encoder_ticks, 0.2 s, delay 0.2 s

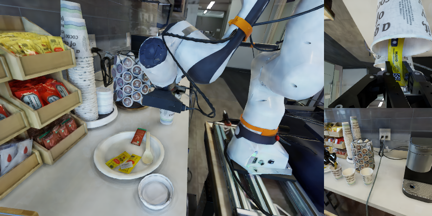R joints 1 -12 10 -158 -54 111 145, 321 -123 143, -11 -81 -58, 99 -14 0, 22. Camera 282 516 393, 10 -88 -46, -98 -16 9
2058,1909,2165,253,1434,3309,3698,22

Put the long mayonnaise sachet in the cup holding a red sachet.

2056,1943,2168,265,1417,3319,3710,0
